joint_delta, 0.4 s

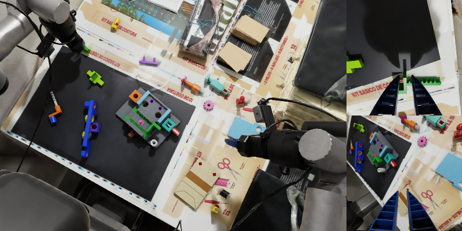R joints -62 -80 49 -74 -125 86 -112, 388 -277 187, -4 57 -82, 48 -71 -51, 16. L joints -74 52 -70 -40 92 76 -73, 488 364 32, -1 1 -100, 33 94 1, 23. Camera 229 -168 971, 19 10 -98, 44 -90 0

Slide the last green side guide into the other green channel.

R500500500500500500500499 L504492500509499493503477
